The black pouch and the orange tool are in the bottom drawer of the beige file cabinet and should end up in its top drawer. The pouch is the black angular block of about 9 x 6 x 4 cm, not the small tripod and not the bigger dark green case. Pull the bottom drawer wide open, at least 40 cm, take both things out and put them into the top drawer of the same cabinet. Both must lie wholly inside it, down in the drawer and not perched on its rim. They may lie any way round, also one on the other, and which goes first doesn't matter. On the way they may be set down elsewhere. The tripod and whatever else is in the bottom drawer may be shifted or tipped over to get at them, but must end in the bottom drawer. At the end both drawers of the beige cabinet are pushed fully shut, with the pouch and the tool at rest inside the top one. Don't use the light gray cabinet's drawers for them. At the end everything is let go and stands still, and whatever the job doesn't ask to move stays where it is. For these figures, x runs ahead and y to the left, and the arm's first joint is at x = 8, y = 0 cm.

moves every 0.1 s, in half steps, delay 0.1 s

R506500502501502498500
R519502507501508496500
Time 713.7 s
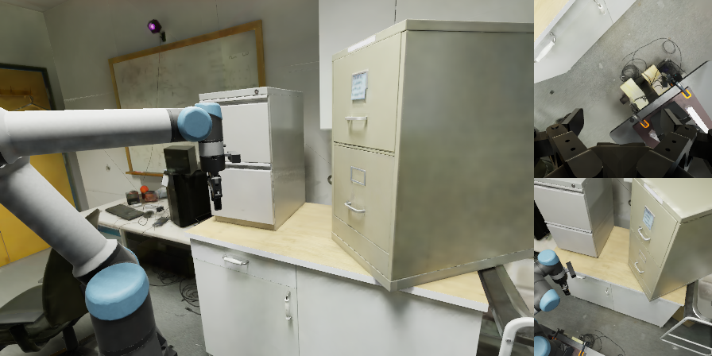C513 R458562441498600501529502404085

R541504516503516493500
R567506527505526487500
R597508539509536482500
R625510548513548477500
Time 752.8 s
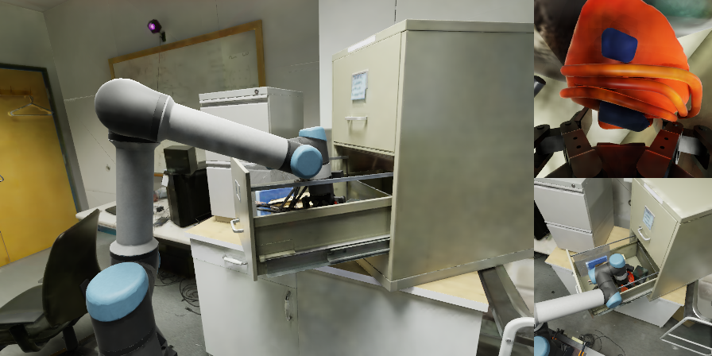C513 R544583435512599495578487438067

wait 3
R499498502500500500460
R499498502500500500460
R499498502500500500460
hold
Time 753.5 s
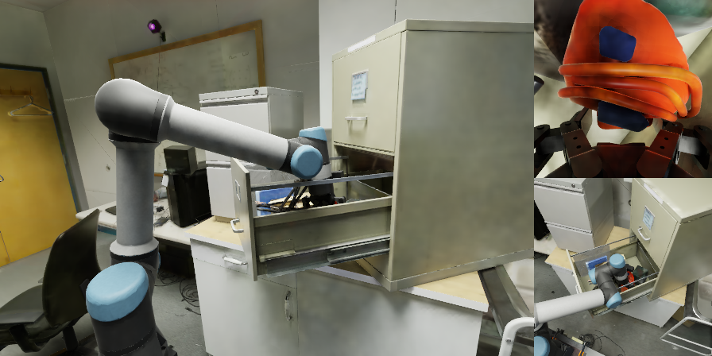C513 R544583435512599495578487438062

R499498502500500500460
R499500502500500500460
R499500502500500500460
R500500500500500500460
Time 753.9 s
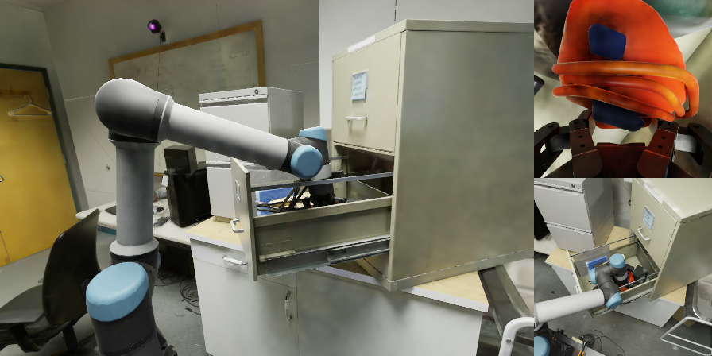C513 R544583435512599495578487438055

R502474501498496499490
R506450500496492499490
R517414500493480495490
R526382500488468493490
R534362501485458490490
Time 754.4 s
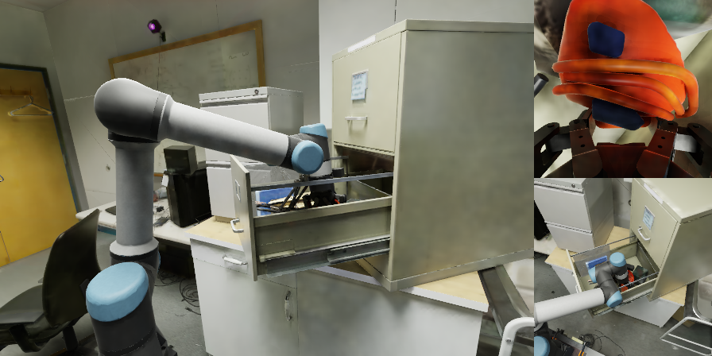C513 R544579434512599494580487441054

R538350502481448488490
R536344506480444486490
R534340507478440485490
R523330512478442485490
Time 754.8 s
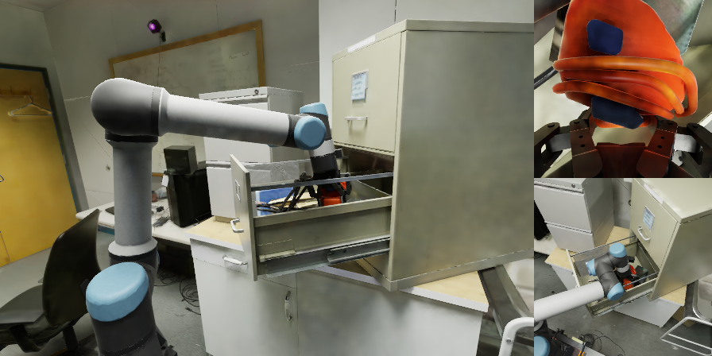C513 R549564434517598490589480459054

R513320516479442483490
R505356515484458487490
R483354521489470489490
R461352527495480491490
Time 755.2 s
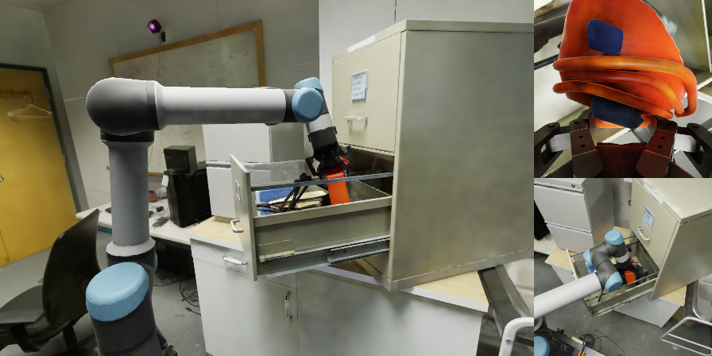C513 R551546436525596487595473482054

R430348535503494493490
R436376530504500495490
R418378532509508495490
R400382533510518496490
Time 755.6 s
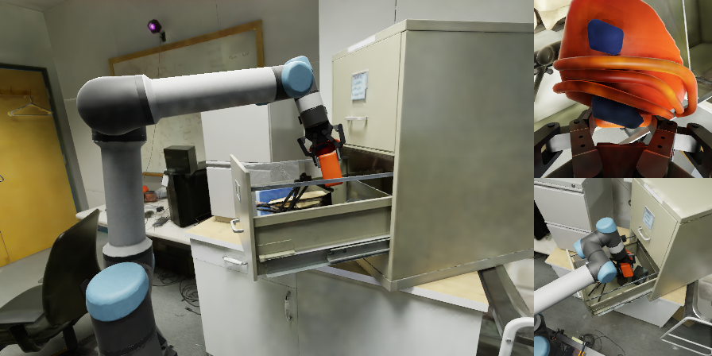C513 R545531439528595487595471487054

R380378536514524497490
R400402529512520498490
R387402528513524499490
R377402526513524499490
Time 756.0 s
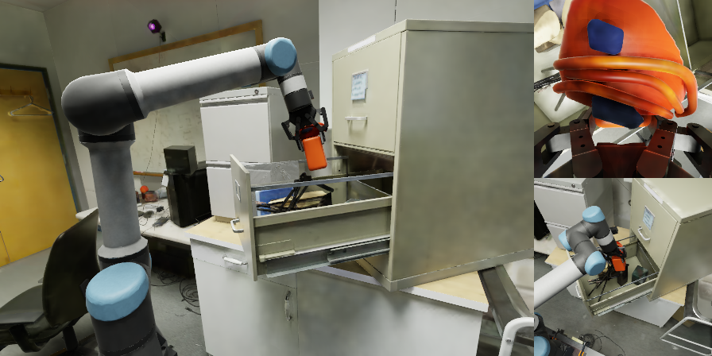C513 R534518443527596489593471478054

R361396524513526499490
R387414519512520498490
R379412516510520497490
R374408514509516495490
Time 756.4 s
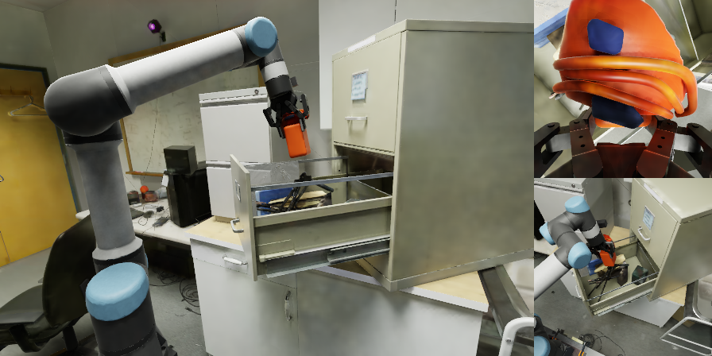C513 R520508446526596491591473467054

R360398511509514495490
R387416508507510494490
R380410504505508493490
R373406501506506491490
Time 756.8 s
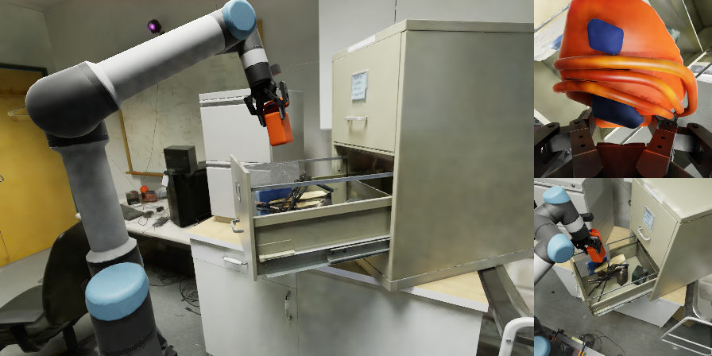C513 R505499448526596492588473461054

R361398498504502489490
R387416498504500491490
R379412495503498488490
R374408493504496484490
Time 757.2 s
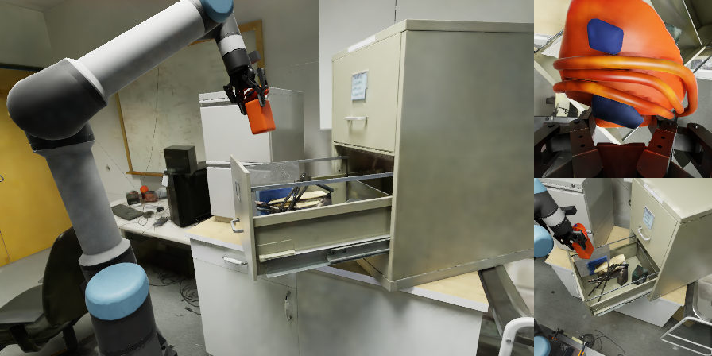C513 R491489448529596493587471459054

R361398492504494480490
R387416491505494483490
R382410489504492478490
R377408490505490476490
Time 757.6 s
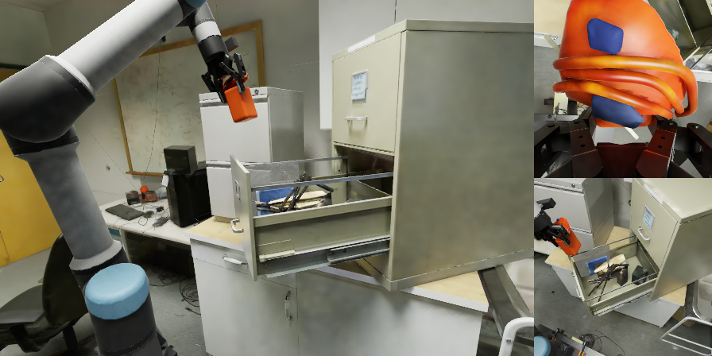C513 R476479448534594495586466461054

R364398489507486471490
R354392487510484465490
R386414489509486471490
R395420488509486471490
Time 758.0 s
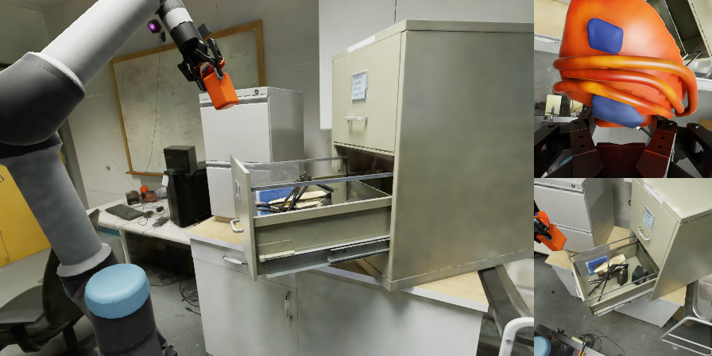C513 R461468448544590498584458464054

R403426489511488472490
R426442490509490478490
R447456492507494483490
R469472492506496491490
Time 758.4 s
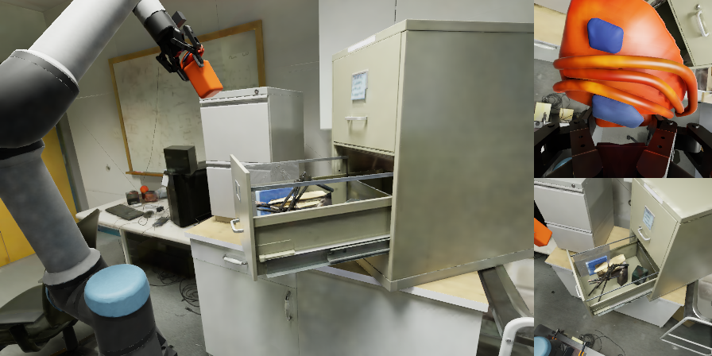C513 R450461447553584504580450467054

R484482491504498495490
R490486492
R494490493
R496490494
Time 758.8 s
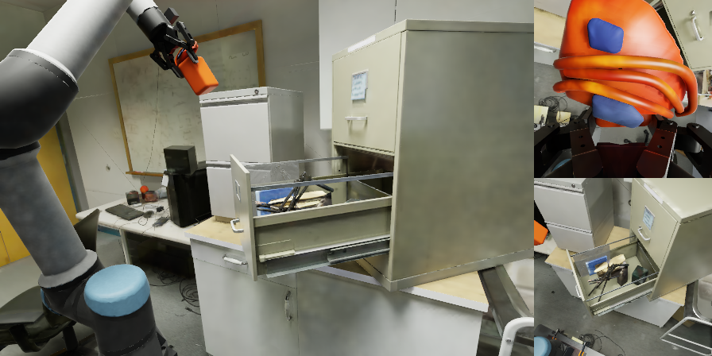C513 R447459447555583505580449468054

R498494495
R499496497
hold
hold
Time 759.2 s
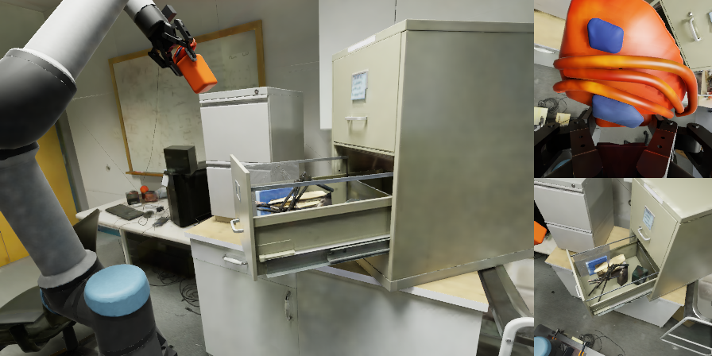C513 R447457446556583506579449467054

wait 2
R505510515
R512530550499498504490
R523562604499498508490
R532606668499496513490
R538658728499496519490
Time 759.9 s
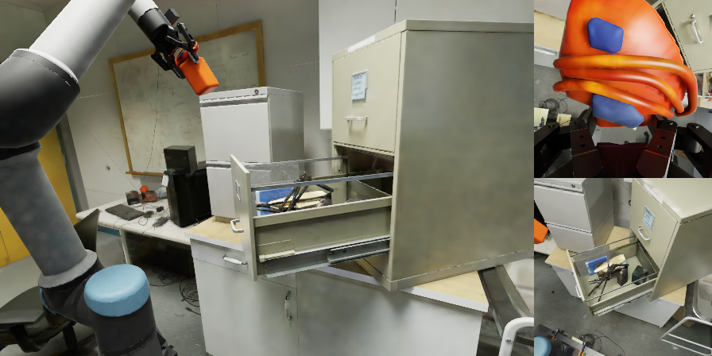C513 R448460451555583506580449468054

R530640695498496516490
R527684728499496519490
R518644669499496514490
R514698708499496519490
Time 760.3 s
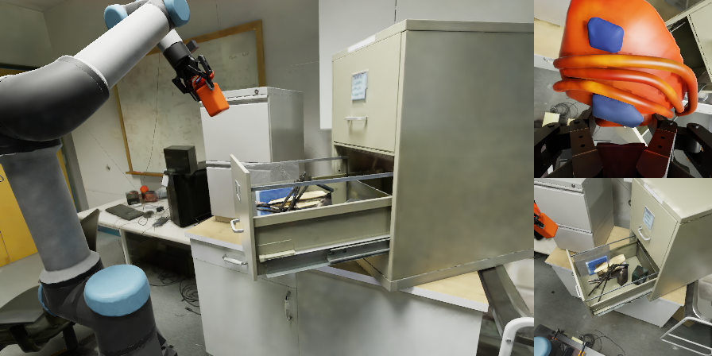C513 R452477475549587507584455469054

R508658658499496514490
R503722697496496520490
R500678651498496516490
R489746683496496522490
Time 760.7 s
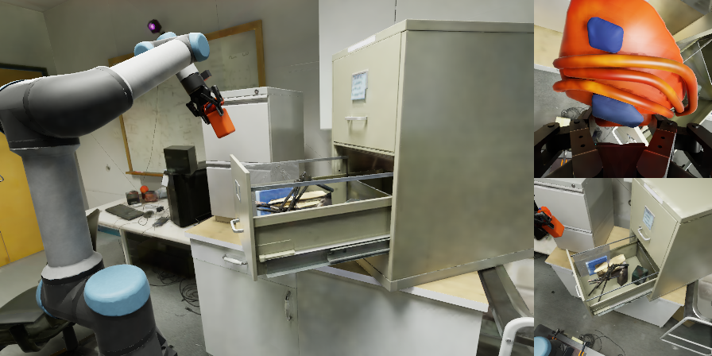C513 R454498497543590507587461471054

R487696639498498516490
R474764662496498522490
R477708622498498516490
R463772636496498522490
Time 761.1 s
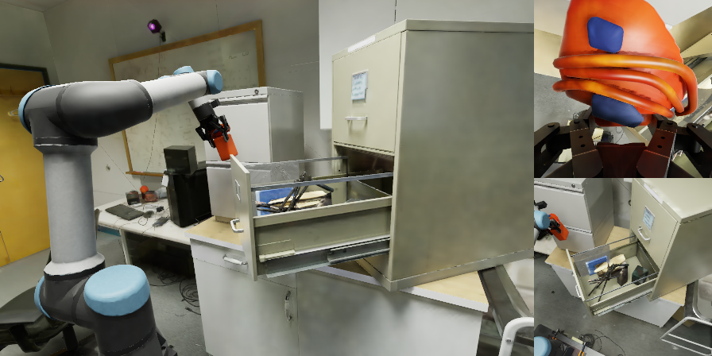C513 R453524516536593506590467472054

R469714600496498516490
R451772605494498521490
R461710577496498516490
R445760577494498519490
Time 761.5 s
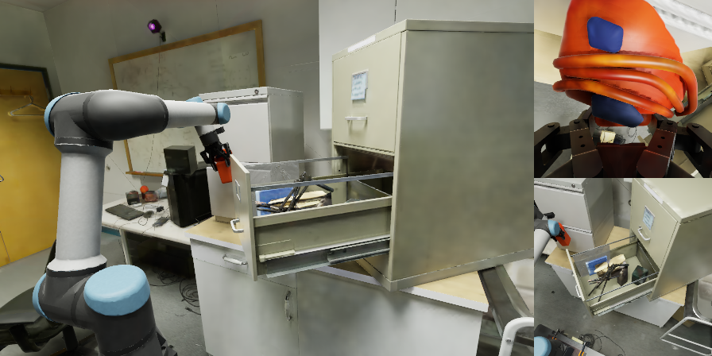C513 R449552530529596505593473473054

R455700553496498516490
R441738550495500517490
R432758540494500519490
R443710529496500516490
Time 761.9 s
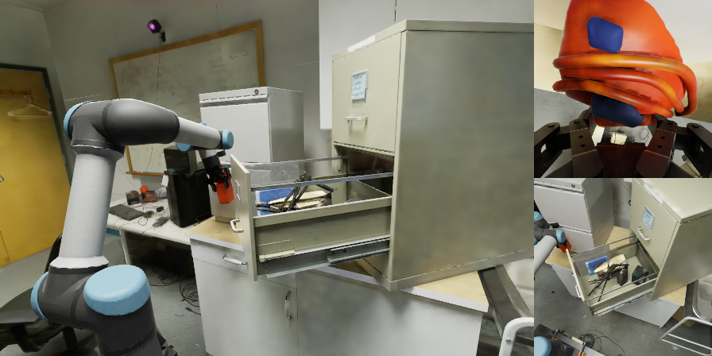C513 R443578538522597504594479474054

R441710519494500515490
R445684508495500513490
R454650503496500511490
R466608499497500507490
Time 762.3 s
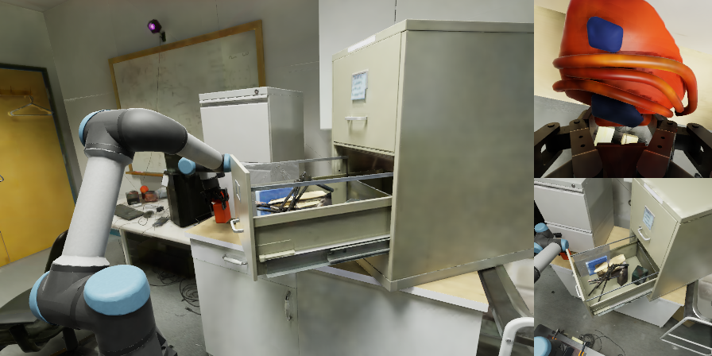C513 R436603541516599502595485474054

R477568497
R486540497
R493522497
R494514498
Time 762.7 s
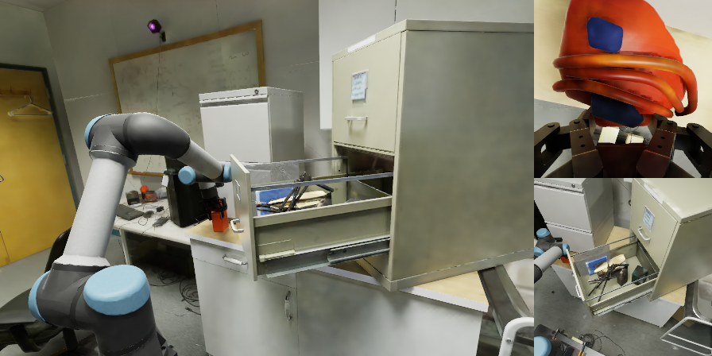C513 R434613541514599501596487474054

R496510499
R496506499
hold
hold
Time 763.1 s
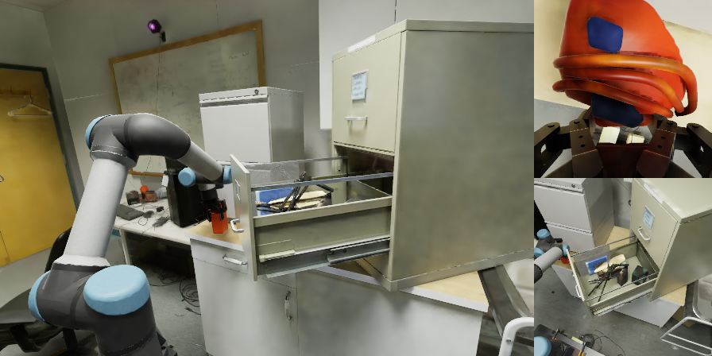C513 R433614541514599501596487474054

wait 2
R502498501
R502500501
R502502501
hold
R502504501
R502506501
R502508501
R502508501
R502508501
R502510501
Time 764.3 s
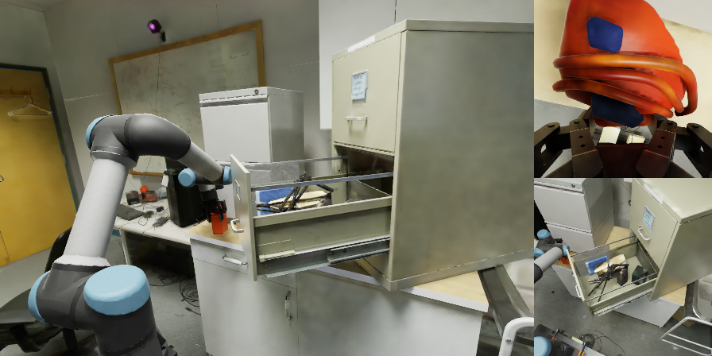C513 R433615541514599501596487474054

R503510499
R501508498
R501508498
R501508498
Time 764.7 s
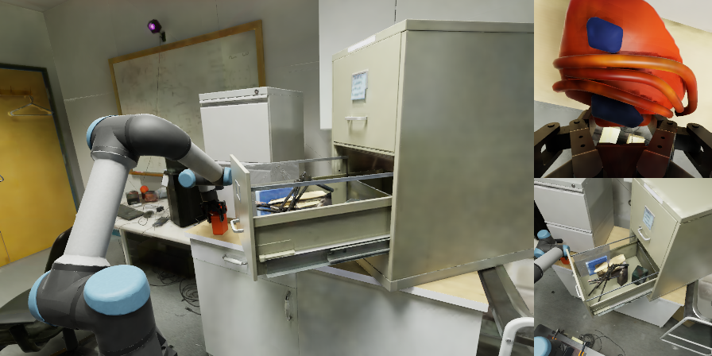C513 R433616541514599501596487474054

R501510498
R501510498
R501510498
R500500500
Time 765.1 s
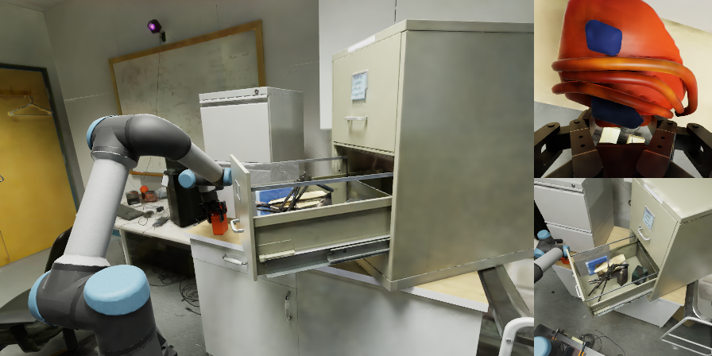C513 R433616542514599501596487474054

hold
hold
hold
R500500500500500500518
R500500500500500500518
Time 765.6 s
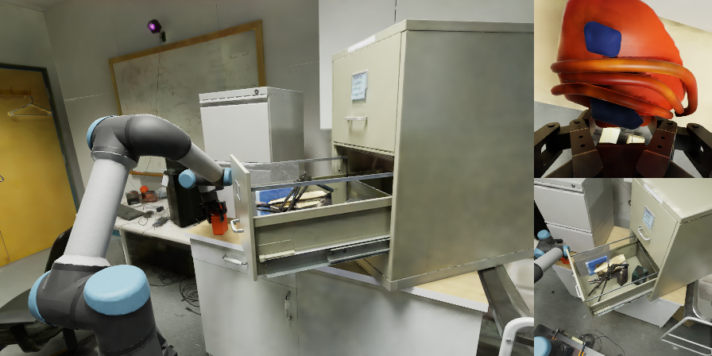C513 R433616541514599501596487474054

R500500500500500500518
R500500500500500500518
R503474499500500500516
R506448496
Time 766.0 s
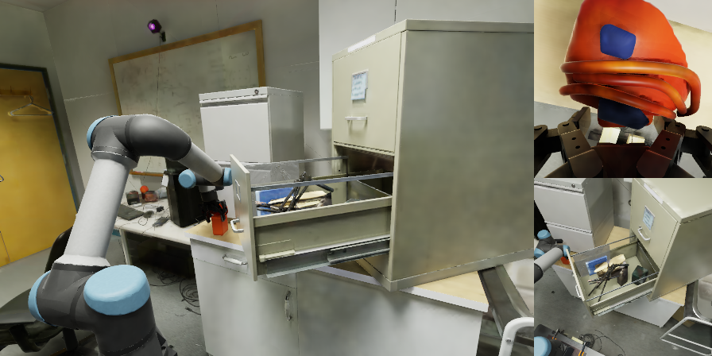C513 R433616542514599501596487474071

R516408487497504497500
R528372479495506496500
R546346467494508493500
R559332455492510493500
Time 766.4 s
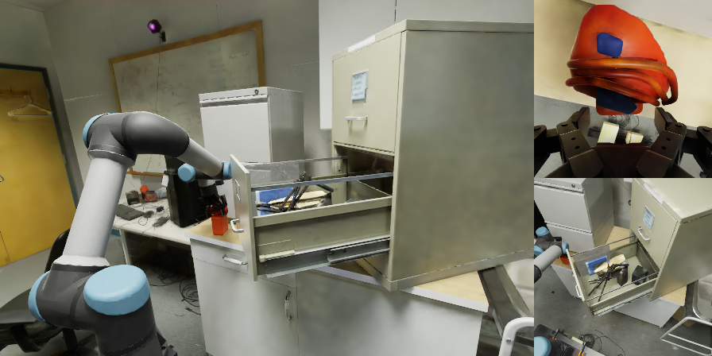C513 R434608540514599500595486474072

R552366461494508493500
R562366452494510493500
R569364446496510494500
R584356435496512494500
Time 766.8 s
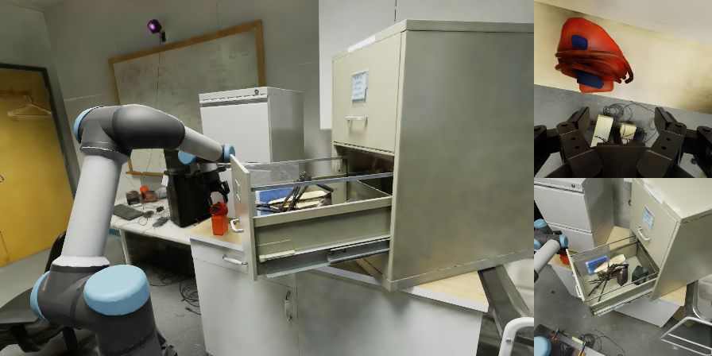C513 R440591536517598496594483471072

R569384446498510495500
R577382438500510496500
R585380433501510496500
R598372423504512500500
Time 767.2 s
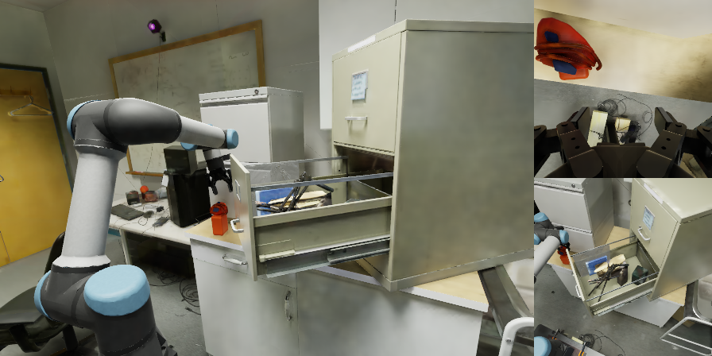C513 R449576529519598494592480467072

R579398437504510500500
R587396429506510500500
R593394425508510501500
R604386412512510503500
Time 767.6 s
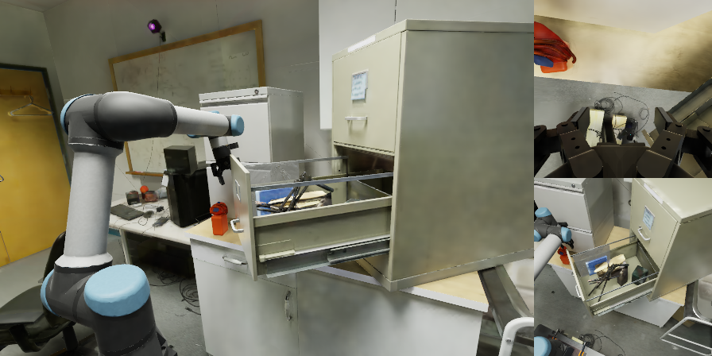C513 R459563521519598495591480463072

R585410428510508502500
R591406424512508503500
R595404418514508503500
R607396409516508504500
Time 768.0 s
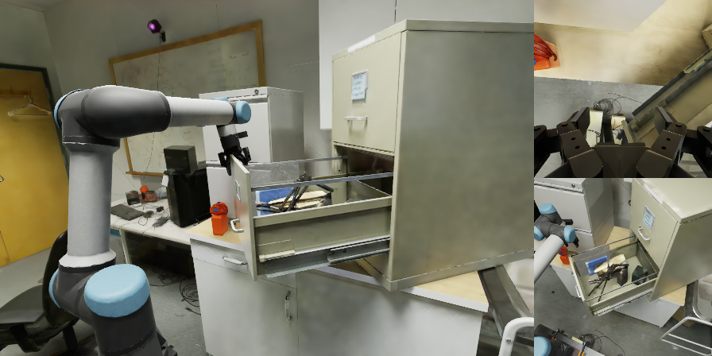C513 R470551512518598498590483459072

R586416425512506503500
R592412421514508503500
R596408416514508501500
R607400405516510502500
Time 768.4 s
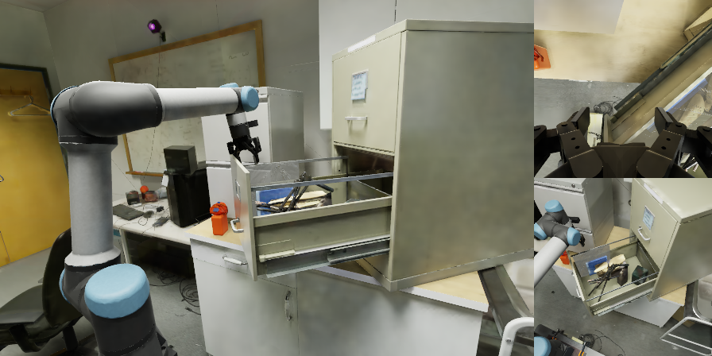C513 R482541503516599503589487456072

R587418423514508501500
R592414416514508501500
R596410411515508500500
R606400402516510498500
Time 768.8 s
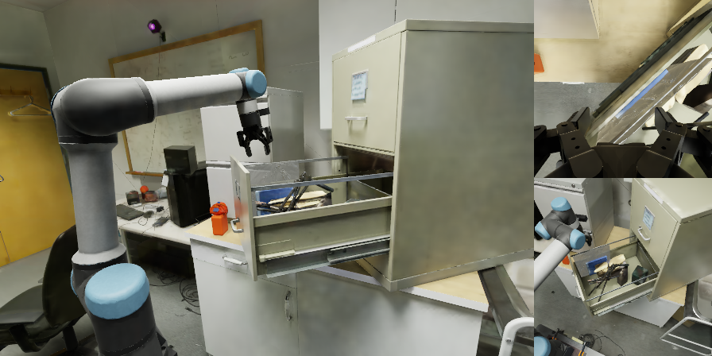C513 R493530493516598508587490452072

R583418421513508499500
R590414415514510497500
R594410411514510497500
R604400402517510496500
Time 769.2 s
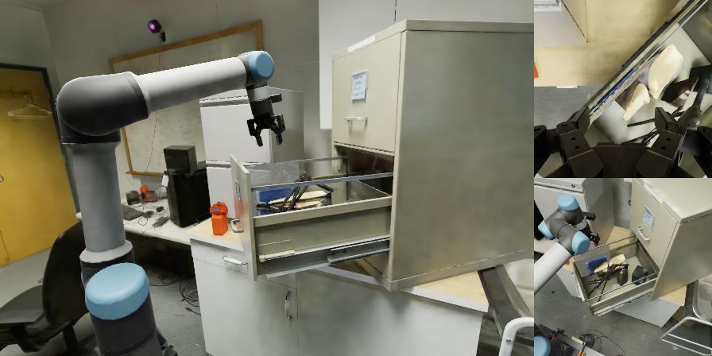C513 R505520483516598513585493448072

R582418419513508494500
R586414414513508494500
R590410409514510493500
R601400398516510491500
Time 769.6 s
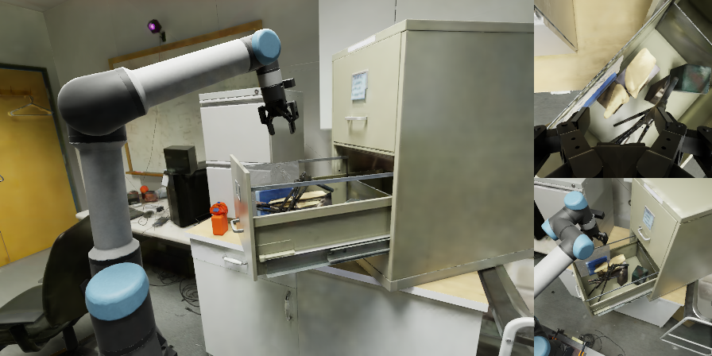C513 R516510473519597518583494445072

R582418419514508493500
R586414414514510493500
R590414411514510493500
R592414410514510493500
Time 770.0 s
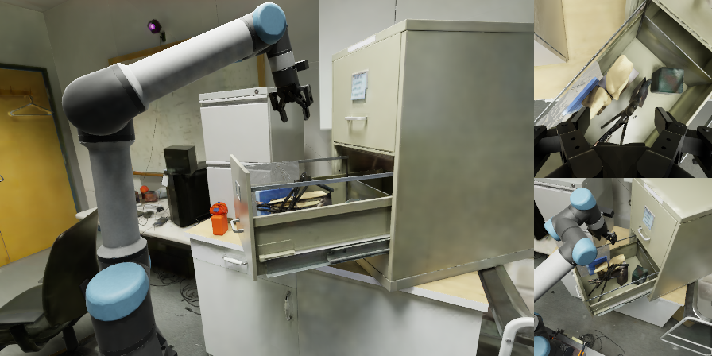C513 R527499462523595523581495441072

R592416410514510493500
R570438433511506494500
R546458454509504495500
R526478472505502498500
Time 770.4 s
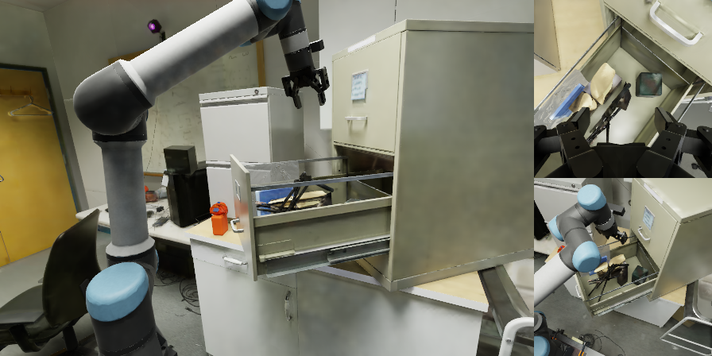C513 R537489453526593527578496438072

R515490484
R507496492
R504498495
R503500497
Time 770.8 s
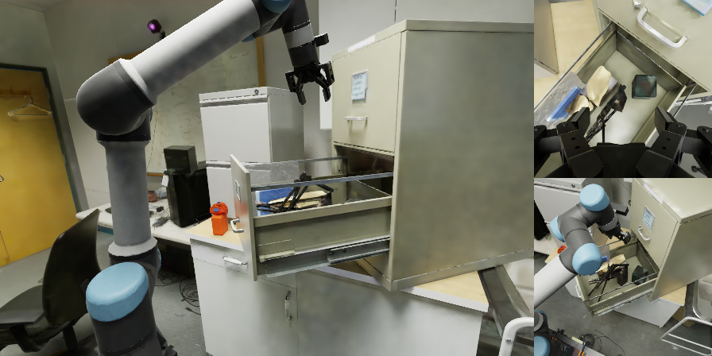C513 R539487450527592529578496438072

hold
hold
hold
R513546501498500510500
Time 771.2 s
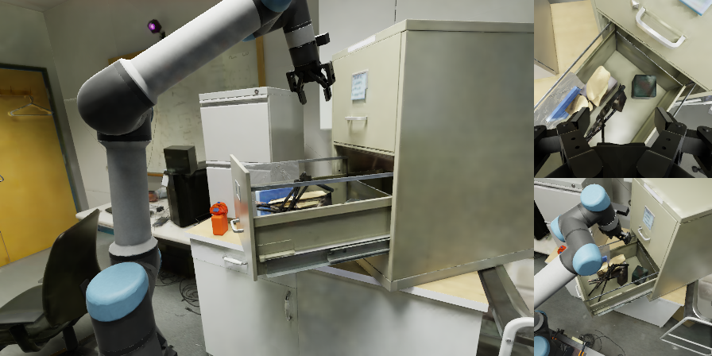C513 R539487450527592529578497437072

R539658500496500533500
R556798494494502564500
R550778494495502561500
R535720494496502548500
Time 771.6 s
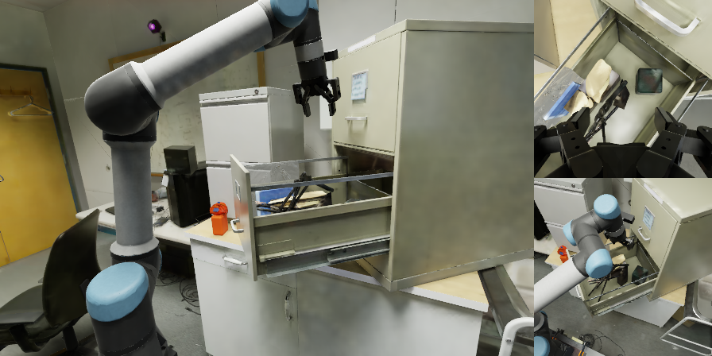C513 R544502450516595527578505437072

R517774485497502561500
R505710487498502547500
R489768478497504561500
R485706483498504547500
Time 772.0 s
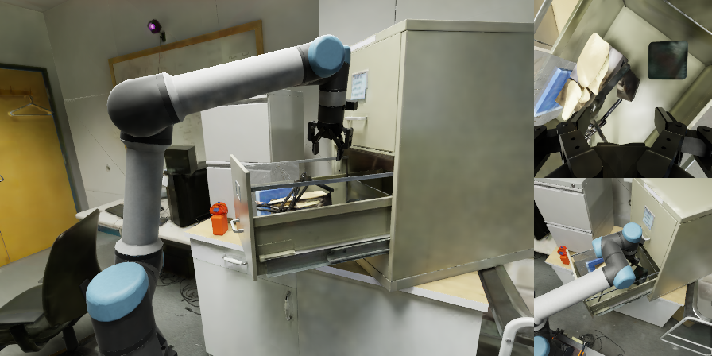C513 R547533449494596526574522436072

R479690483499504545500
R481630488499502530500
R486584492499502519500
R489548496500500511500
